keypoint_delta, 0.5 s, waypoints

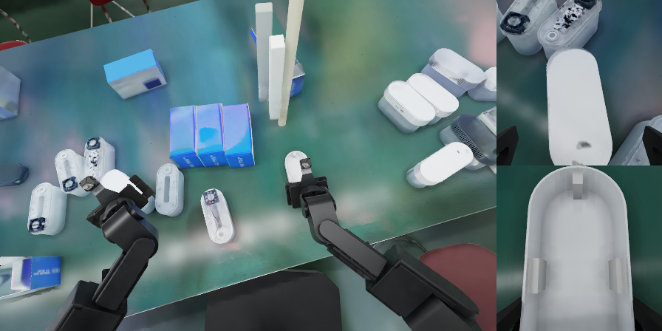R 120 742 201, -8 82 57, 99 -2 17, 71. L -377 616 144, -52 68 52, 71 0 71, 99. Camera 763, -6 94 34, 100 6 0

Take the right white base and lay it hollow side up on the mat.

R497501498531499505464502494 L500502502505501502498501496
